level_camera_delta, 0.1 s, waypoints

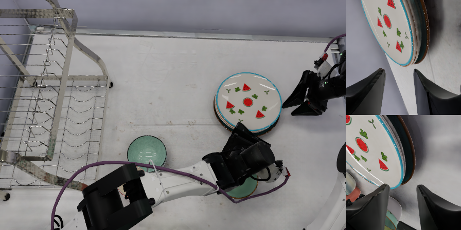R 368 820 423, -49 84 22, 79 54 -30, 40. L 197 806 334, 42 56 71, -28 83 -49, 40. Camera 908, 1 90 43, 100 -1 0

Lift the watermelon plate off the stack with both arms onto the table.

R499499500498498504501 L512493506504500498500
